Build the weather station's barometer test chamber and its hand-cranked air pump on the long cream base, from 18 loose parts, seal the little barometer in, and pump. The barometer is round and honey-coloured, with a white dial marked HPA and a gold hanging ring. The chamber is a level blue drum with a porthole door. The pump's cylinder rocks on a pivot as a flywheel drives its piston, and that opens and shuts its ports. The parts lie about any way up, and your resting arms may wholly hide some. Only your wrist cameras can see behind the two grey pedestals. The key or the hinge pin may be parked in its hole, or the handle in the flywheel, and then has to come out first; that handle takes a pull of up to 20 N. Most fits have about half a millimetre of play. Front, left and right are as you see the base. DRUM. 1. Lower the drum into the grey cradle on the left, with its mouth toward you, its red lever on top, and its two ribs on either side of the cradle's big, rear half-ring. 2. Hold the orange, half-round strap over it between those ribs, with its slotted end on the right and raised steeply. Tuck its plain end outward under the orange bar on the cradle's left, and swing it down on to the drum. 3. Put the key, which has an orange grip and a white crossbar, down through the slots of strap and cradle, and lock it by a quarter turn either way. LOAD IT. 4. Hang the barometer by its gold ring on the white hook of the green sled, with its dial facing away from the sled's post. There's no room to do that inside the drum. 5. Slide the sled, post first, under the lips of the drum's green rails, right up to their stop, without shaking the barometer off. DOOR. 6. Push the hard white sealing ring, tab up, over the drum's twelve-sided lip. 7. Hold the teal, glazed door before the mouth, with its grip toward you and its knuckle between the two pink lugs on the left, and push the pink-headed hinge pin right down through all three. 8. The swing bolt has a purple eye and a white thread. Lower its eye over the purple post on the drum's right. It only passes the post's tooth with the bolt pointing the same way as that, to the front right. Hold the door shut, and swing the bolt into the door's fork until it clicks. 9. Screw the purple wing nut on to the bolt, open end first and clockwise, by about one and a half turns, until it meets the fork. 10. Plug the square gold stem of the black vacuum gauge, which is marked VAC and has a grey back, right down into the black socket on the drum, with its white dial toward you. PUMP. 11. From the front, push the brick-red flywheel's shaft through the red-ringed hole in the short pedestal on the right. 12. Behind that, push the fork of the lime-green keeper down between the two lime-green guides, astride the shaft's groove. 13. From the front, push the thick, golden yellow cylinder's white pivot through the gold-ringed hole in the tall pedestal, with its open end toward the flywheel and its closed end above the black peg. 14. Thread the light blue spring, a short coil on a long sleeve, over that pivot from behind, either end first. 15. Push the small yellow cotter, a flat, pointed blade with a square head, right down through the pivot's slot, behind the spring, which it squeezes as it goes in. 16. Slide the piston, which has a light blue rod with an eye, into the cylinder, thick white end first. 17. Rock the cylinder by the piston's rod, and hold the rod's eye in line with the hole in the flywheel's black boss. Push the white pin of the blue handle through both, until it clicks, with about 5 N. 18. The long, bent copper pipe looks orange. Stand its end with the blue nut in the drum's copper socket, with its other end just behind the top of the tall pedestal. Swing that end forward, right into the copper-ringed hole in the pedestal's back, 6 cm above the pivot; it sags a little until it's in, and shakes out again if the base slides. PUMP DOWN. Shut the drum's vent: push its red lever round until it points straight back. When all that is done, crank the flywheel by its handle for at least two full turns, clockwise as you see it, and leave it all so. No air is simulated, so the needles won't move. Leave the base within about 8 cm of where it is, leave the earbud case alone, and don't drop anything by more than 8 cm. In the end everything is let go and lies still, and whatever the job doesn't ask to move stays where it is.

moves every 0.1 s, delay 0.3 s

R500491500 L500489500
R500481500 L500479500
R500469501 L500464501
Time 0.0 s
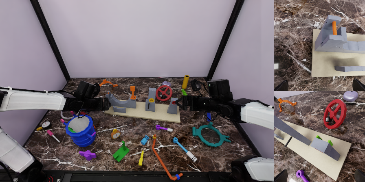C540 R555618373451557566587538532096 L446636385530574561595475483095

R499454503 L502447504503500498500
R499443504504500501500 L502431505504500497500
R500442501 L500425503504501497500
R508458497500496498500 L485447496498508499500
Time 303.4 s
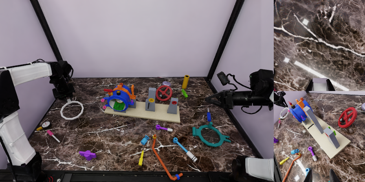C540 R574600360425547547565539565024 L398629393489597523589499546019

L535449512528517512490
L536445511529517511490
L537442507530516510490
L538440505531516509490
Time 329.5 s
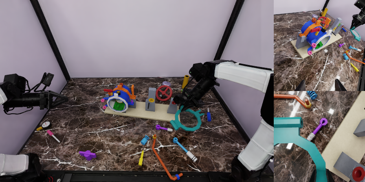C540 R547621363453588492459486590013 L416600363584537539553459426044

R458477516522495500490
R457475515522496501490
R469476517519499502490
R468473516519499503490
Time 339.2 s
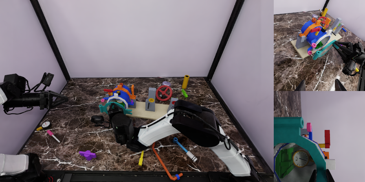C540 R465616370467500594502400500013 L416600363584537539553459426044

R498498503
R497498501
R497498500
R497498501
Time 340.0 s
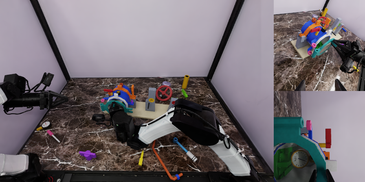C540 R466616372467500594501400500013 L416600363584537539553459426044

hold
hold
hold
hold
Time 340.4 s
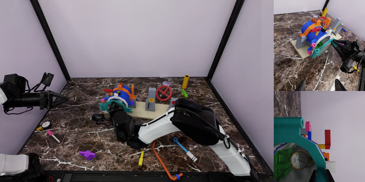C540 R466616373467500594501400500013 L416600363584537539553459426044

hold
R500500501
R501500502
R501500502
R500500502
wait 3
R500499500
hold
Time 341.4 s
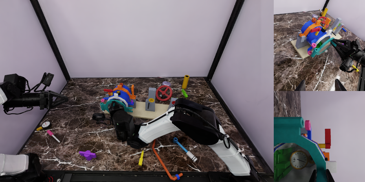C540 R466616373467500594501400500013 L416600363584537539553459426044

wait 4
R500499501
R500499503
R501499503
R501499502
hold
hold
hold
R500500500
R500500502500500499490
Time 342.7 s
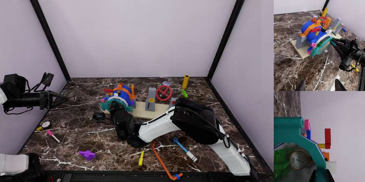C540 R466616374467500594501400501013 L416600363584537539553459426044

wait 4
R501499503
R501499505
R501500505
R500499503
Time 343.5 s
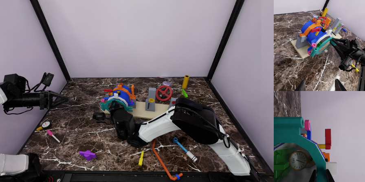C540 R466616375467500594501400501013 L416600363584537539553459426044

hold
hold
hold
hold
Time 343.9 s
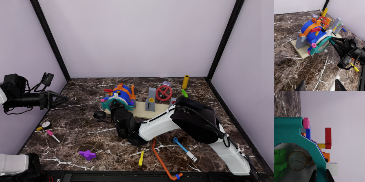C540 R467616376467500594500400501013 L416600363584537539553459426044

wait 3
R499501500
R499501502
R500501504
R500501505
R501501506
R501502507
R502502506
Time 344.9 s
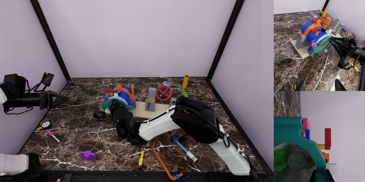C540 R466615376467500594500400501013 L416600363584537539553459426044

R502502505
R501502504
R501502503
R501502503
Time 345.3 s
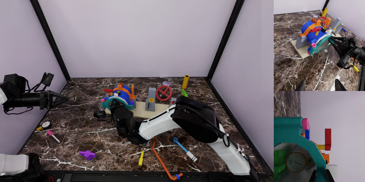C540 R466615377466501594500400501013 L416600363584537539553459426044

R501502503
R501502503
R501502502
R501502502
R501502501
hold
R501502500
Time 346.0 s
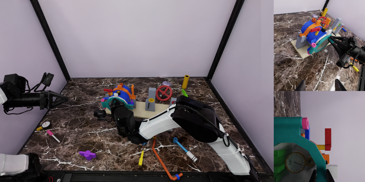C540 R466615378466500594500400500013 L416600363584537539553459426044

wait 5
R500502502501501501490
R501502504501502502490
R501501503
R502501502
R502500501
R502500501
R502500501
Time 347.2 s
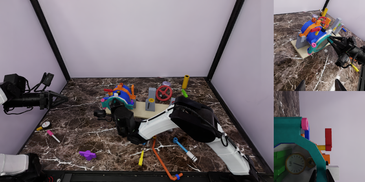C540 R466616378467499594502400500013 L416600363584537539553459426044

R502500501
R502500501
hold
R502500501
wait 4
R502500500
R503500500
R503500500
R503500500
R503500500
R503500500
R503500500
R503500500
R503500500
R503501500
R502501500
hold
hold
hold
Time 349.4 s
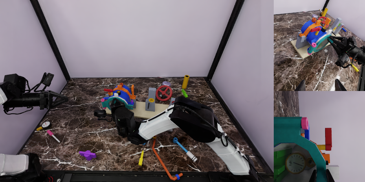C540 R467616378467499594503400499013 L416600363584537539553459426044

R502500500
R502500500
R502500500
hold
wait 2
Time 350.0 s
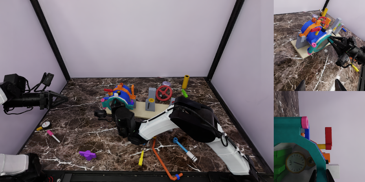C540 R467616378467498594503400499013 L416600363584537539553459426044

L496507502493497501500
L492514505487493501500
L488521506480490502500
L485525506476487503500
L483525505474485503500
L481524505474484504500
L480523504474484504500
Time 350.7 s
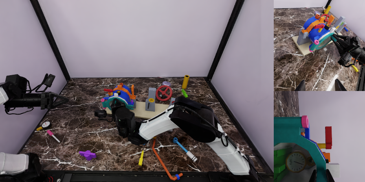C540 R467616378467498595503400499013 L415604364582543539557451434044

L479524504474483504500
L478524502474482505500
L478524500474482505500
L477523499474482505500
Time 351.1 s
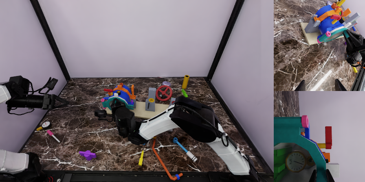C540 R467616378468499595502400500013 L411612365576554537565440454044

L476523499474481505500
L476523497474481506500
L476523495475481506500
L475522494476480507500
